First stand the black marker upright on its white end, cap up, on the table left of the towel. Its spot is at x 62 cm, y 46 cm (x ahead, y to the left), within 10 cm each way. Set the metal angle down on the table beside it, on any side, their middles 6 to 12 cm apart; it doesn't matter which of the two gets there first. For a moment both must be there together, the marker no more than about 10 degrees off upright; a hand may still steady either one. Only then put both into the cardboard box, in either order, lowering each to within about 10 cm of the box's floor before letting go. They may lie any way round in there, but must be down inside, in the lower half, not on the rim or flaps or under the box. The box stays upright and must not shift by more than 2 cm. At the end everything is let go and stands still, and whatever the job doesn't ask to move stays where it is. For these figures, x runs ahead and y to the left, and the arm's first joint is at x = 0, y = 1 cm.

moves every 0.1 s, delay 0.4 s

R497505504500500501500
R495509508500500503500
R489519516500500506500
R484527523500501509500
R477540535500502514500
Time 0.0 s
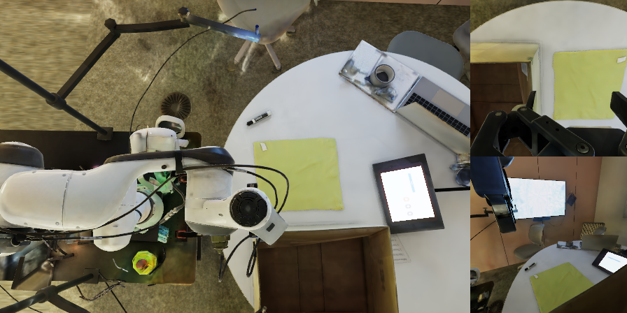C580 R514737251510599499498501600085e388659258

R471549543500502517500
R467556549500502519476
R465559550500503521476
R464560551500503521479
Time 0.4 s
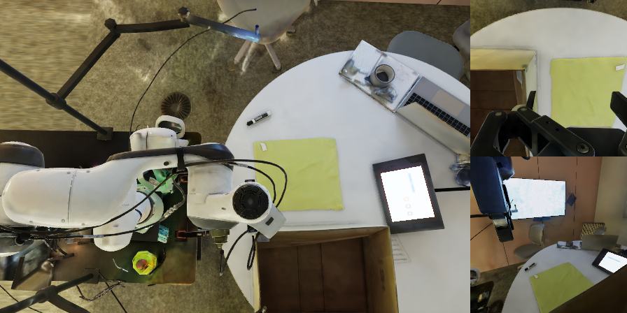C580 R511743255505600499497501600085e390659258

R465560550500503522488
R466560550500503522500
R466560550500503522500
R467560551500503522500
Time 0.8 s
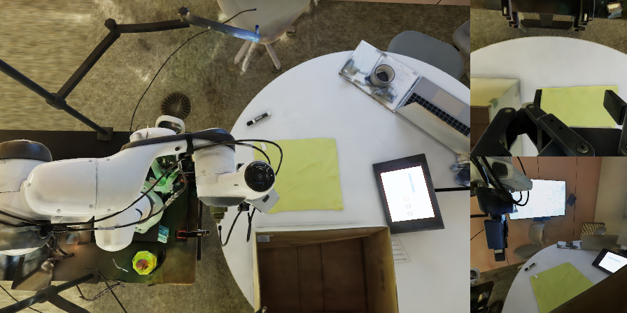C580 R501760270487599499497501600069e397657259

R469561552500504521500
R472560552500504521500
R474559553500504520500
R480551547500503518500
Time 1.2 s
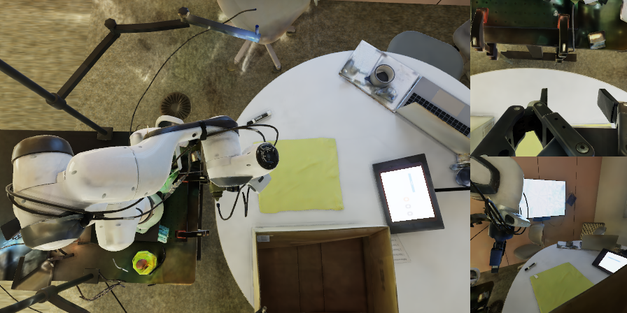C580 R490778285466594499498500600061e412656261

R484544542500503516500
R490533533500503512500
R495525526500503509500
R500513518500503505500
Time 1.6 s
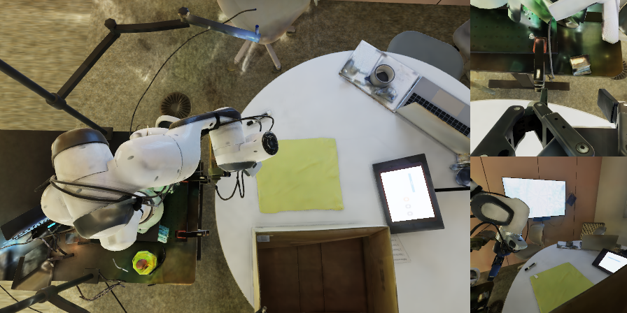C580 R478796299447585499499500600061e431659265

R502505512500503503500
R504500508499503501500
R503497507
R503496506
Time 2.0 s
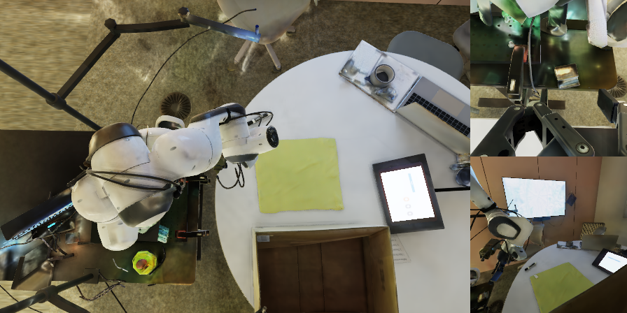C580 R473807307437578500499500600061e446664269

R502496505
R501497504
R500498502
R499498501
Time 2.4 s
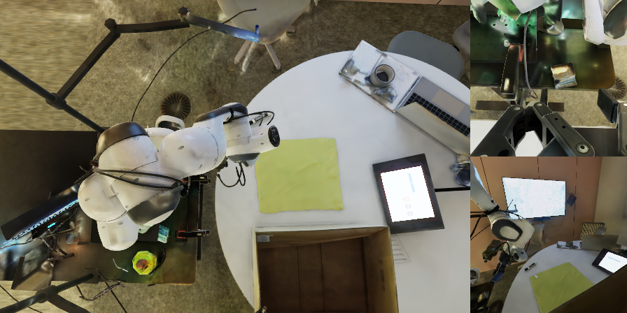C580 R474808309436577500500500600061e449666270

R499498500
hold
hold
hold
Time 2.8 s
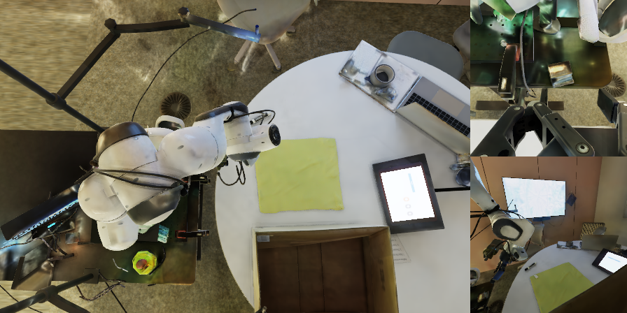C580 R474808310436577501502500600061e449666270

hold
hold
R496506500501497500500
R492511500501494500500
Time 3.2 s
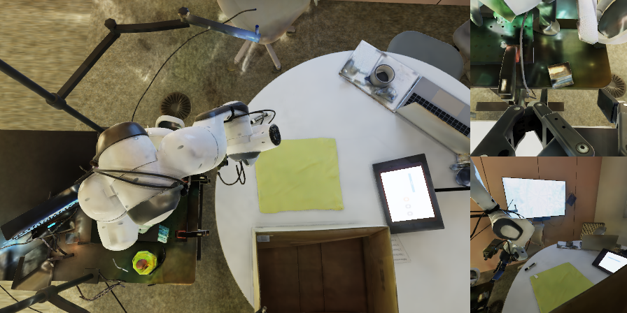C580 R474807310436577501502501600061e449666270

R483523501501488500500
R476533500501483500500
R471543497500482499500
R469548495500482499500
R472546493501486498500
R476541491502489498500
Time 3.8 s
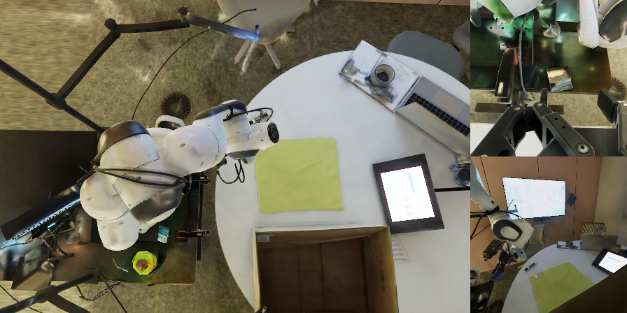C580 R470810311435576497496500600061e451667272

R482532490502492498500
R486525490502494498500
R491519491502495498500
R493516492501496497500
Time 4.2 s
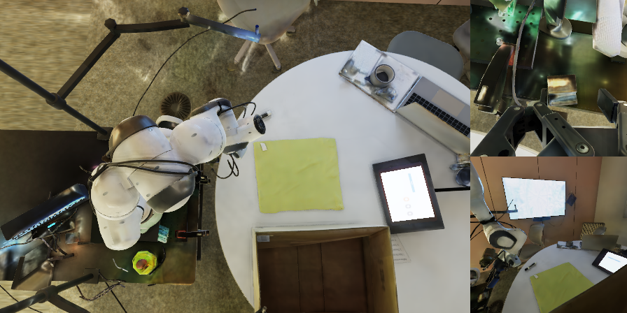C580 R462821312435575488484501599061e456671276

R496511493501496497500
R498508494501496497500
R500506494501496497500
R501505494501496497500
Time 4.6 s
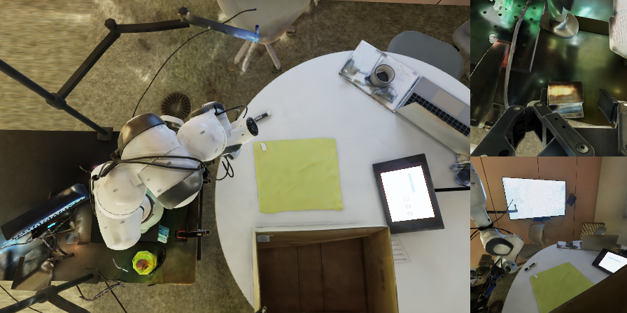C580 R457828310435575487481501598061e459674278

R501505494501496497500
R500504495501497498500
R500502496
R500500498
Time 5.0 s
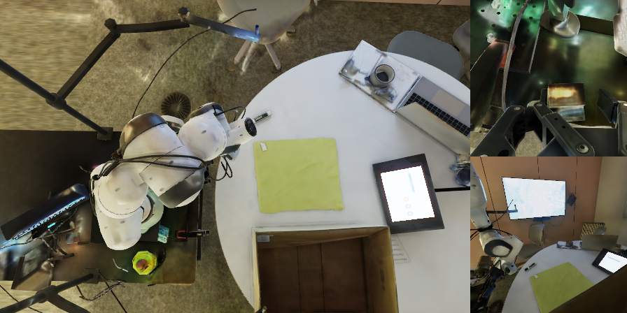C580 R456829310435575487481501598061e460675278

hold
hold
hold
hold
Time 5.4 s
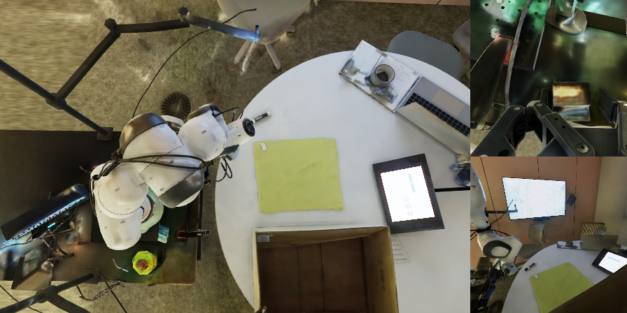C580 R456831309437576485478500598061e460675278

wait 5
R500499500500500500460
R500499499500500500460
R500499499500500500460
R499499499500500501460
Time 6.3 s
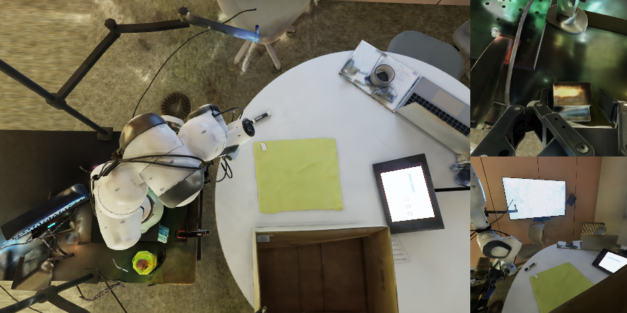C580 R456830309437577486478500597061e460675278

R499500499500500501460
R499500499500500501460
R499500499500500501460
hold
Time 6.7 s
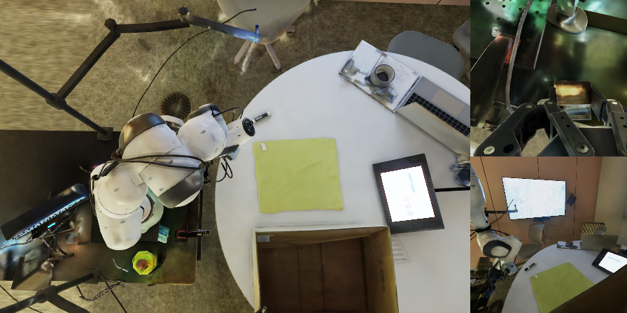C580 R456830309438577486478500597043e459674278

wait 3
R501493501
R503487501
R515475505
R526465509500501499490
R546458517500506499490
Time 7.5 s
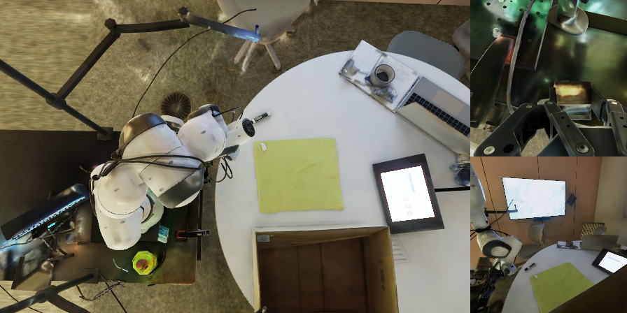C580 R456830309437576486478500597043e459674278

R561455522500510499490
R574465529500517499490
R580477535500523500490
R582493541500529501490
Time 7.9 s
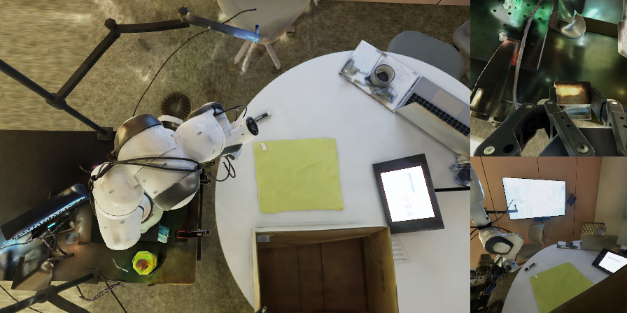C580 R461823310437576486478500598043e457672276

R582507545500532503490
R583517548500533504490
R583522549500534504490
R585523550500534505490
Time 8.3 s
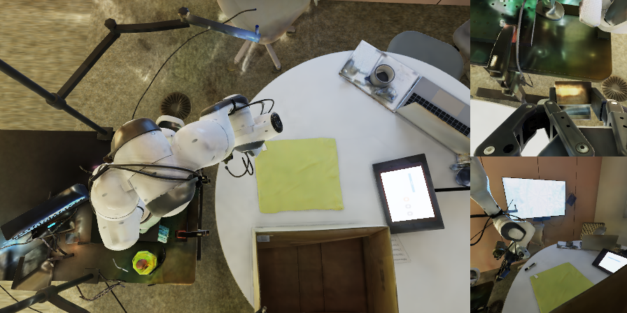C580 R481812315438578495492500600043e457671274

R585522550500534505490
R587521550500534504490
R587520550500534504490
R586526549500534504490
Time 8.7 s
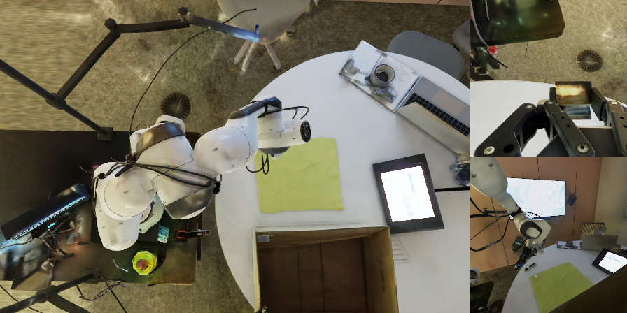C580 R505813326440579516524498597043e467679273

R586533548500533503490
R574547542500528503490
R561558537500524503490
R543561529499517502490
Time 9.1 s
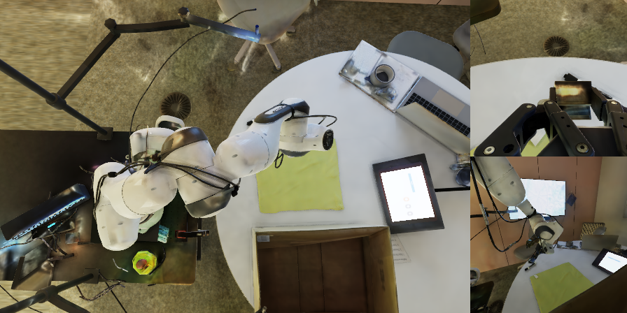C580 R530816338448578535554498584043e478692274

R530559524499512502490
R519549520499508501490
R514540517499506501490
R511530514499505500490
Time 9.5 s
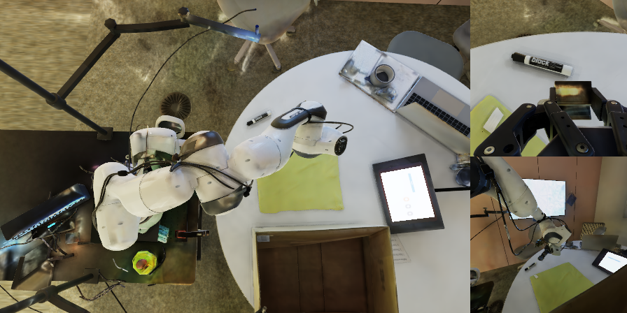C580 R549824346457577548574499567043e485706275

R509524512499505500490
R507519510499504500490
R505515510499504500490
R504514509499504500490
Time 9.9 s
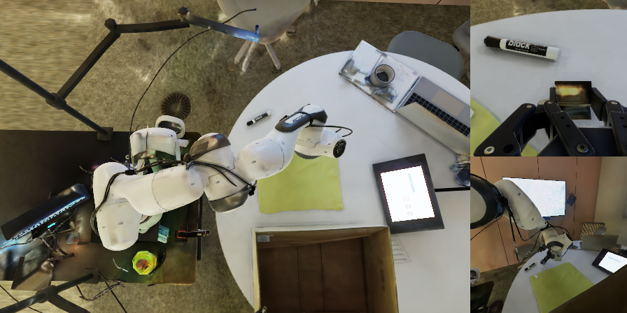C580 R554836349459576550577500563043e489718277

R503513509499504501490
R502513509498503501490
R502513509498503501490
R502512508499503500490
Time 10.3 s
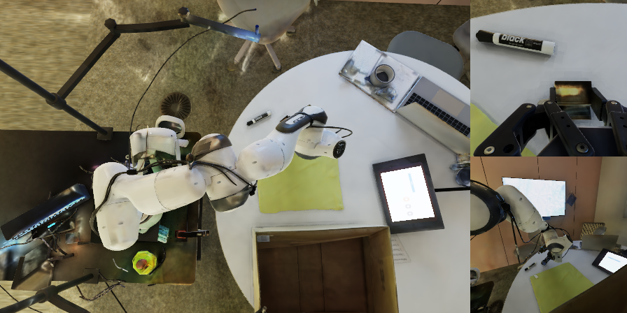C580 R555838349460576551578499563043e490722277

R502509506
R502505502499501500519
R501502499499500500519
R500502498499500500519
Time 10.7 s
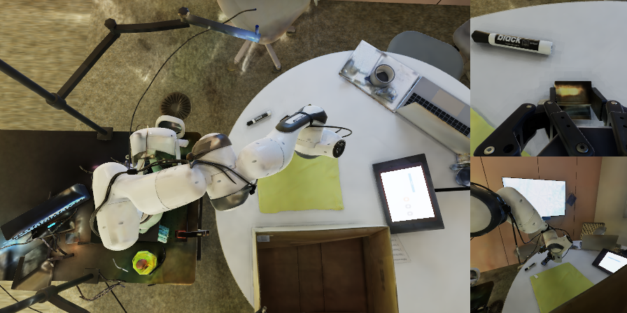C580 R555840350460576551579500561043e490723278

R499501498500500500513
hold
R500498499
R500498499
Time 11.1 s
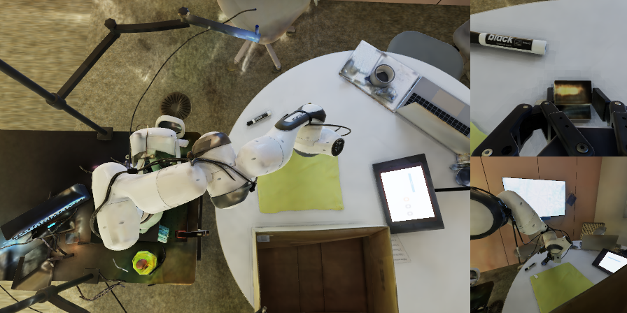C580 R556842352461577551580500560053e490724280

R500498499
R499498499
R499498499
R499498499
R499498499
R499498500
R498498500
R498498500
R498498500
R498498500
R498498500
R498498500
R498499499
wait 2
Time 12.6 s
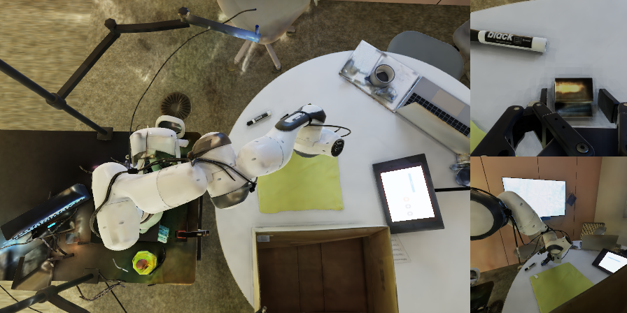C580 R556842352462577551580500560062e490725279

hold
hold
hold
hold
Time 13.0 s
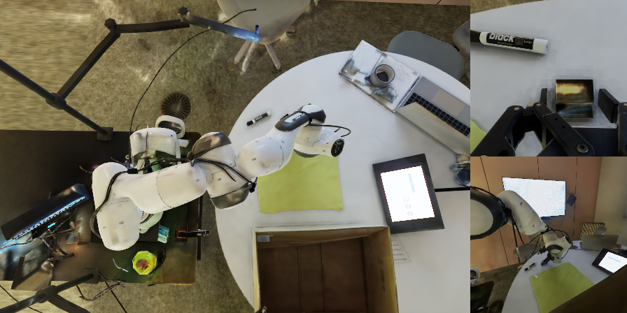C580 R556842351461576552580500560062e490724279

R503495497
R506490494
R510479486499499500500
R512469480498497500500
R506465478496492498500
R500464478493488496500
R486471485489481492488
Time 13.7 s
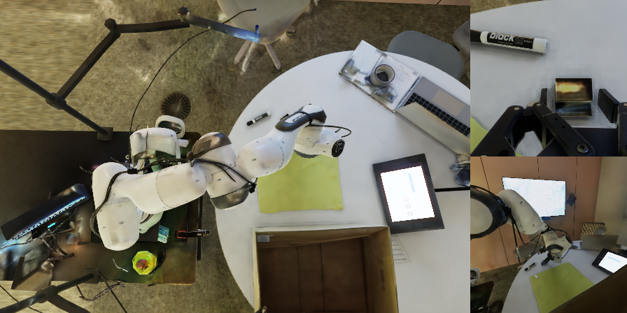C580 R557840351462577552580499560062e490723279

R474477491485476489488
R464483496483471485490
R460485498482468482500
R460487498484467479500
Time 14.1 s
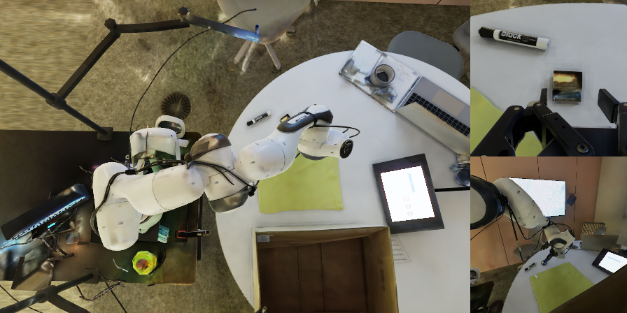C580 R560831346462579548576498565061e488717278

R461487495486466478500
R462489492488466476500
R462489489490467476500
R462491489493467475500
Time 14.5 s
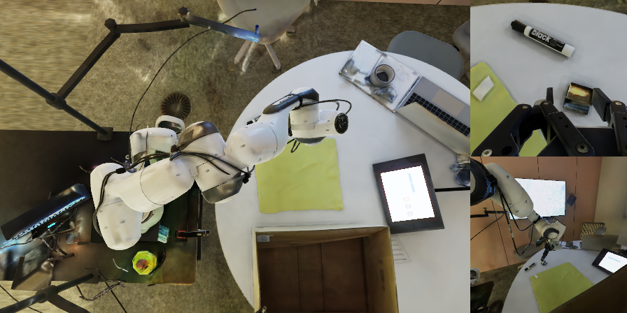C580 R551826347464590526555498584049e482706283

R461491490495467475500
R461492491497467474500
R461493493499466474500
R462494495502467475500
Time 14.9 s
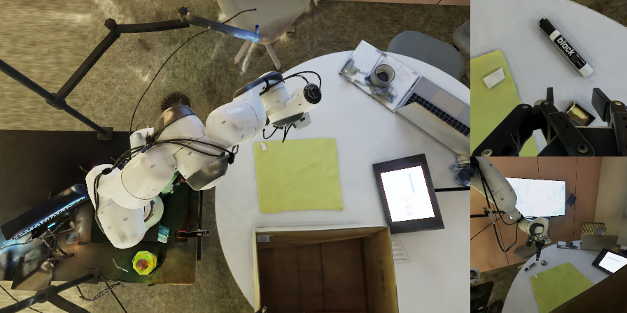C580 R541824348482598506522498597049e471692290

R463495496503468477500
R470496497504473481500
R476496498504477484500
R486496500504484488500
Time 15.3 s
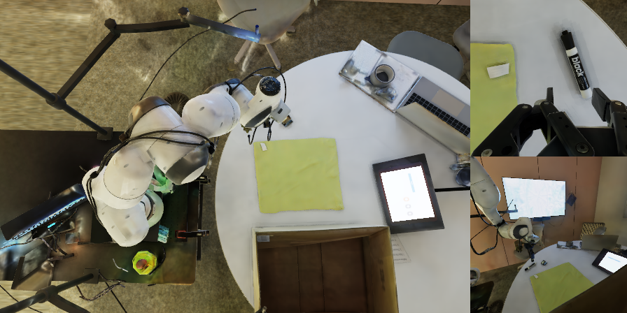C580 R529824349508600502488499599049e460681292

R493496502503489491500
R500495503502494494500
R505494504501497496500
R508494505500499497500
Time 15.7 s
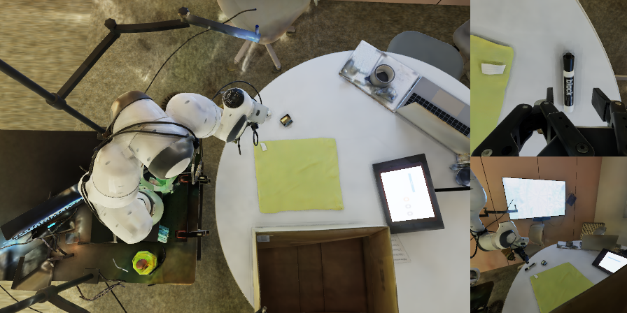C580 R517825347526596513458499591049e452677294

R509494505
R509495505
R509495505
R508496505
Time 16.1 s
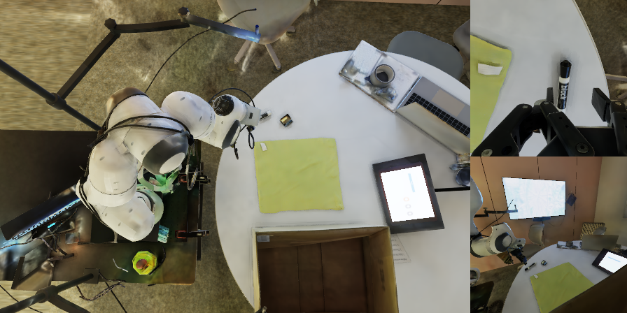C580 R515825347528595516453499588049e449676296

R507497504
R505499503
R503501502
R501502500
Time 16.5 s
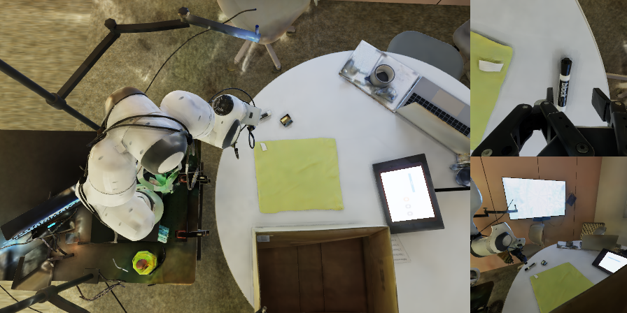C580 R516823347530594516453500588049e449676296

R500503499
R500503499
R500503499
R501503500
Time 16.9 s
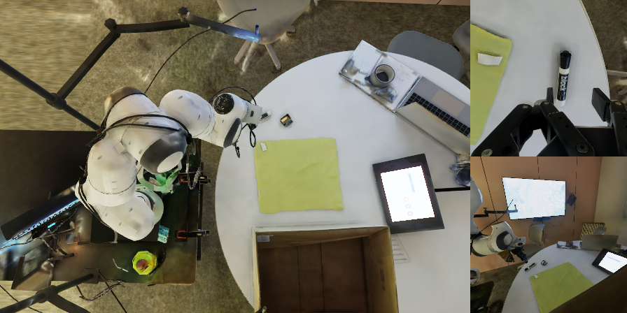C580 R517822348531594517453500588049e448676296

R501502500
R500502501
R500502501
hold
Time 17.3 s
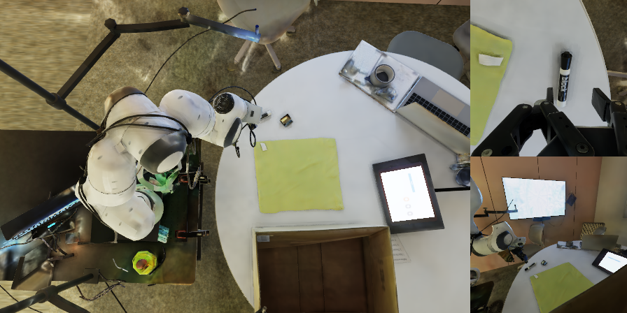C580 R517823348530594516453500588049e448676296

hold
hold
hold
hold
hold
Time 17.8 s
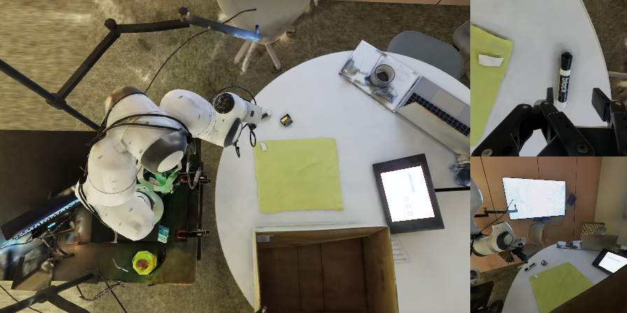C580 R517823348530594516453501588049e449676297

R502506501
R504512502
R508524505
R512534508
R514539509
R515540510
R514535509
R513528508
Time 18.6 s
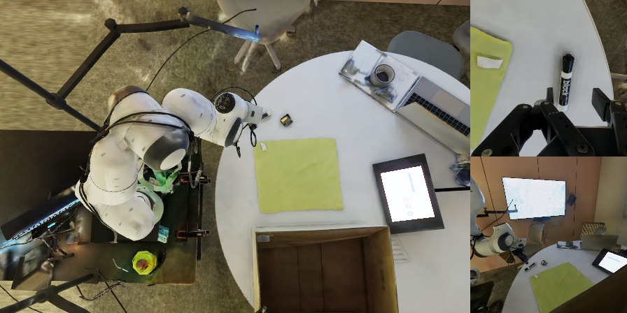C580 R518826348530594515453501588049e450679299

R511520507
R508515507503501500500
R506509506503501500500
R504504505503501500500
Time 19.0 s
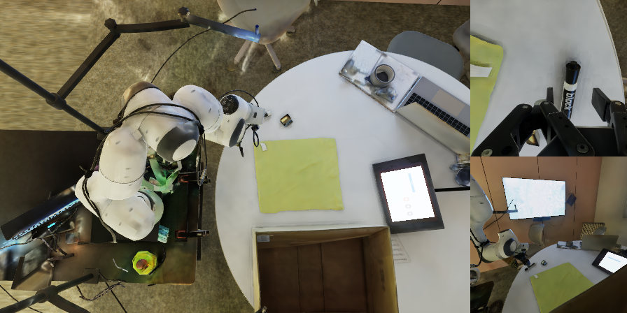C580 R521837350530594514452502588049e454687305

R503501503503501500500
R502500503503501500500
R501500502503501500500
hold
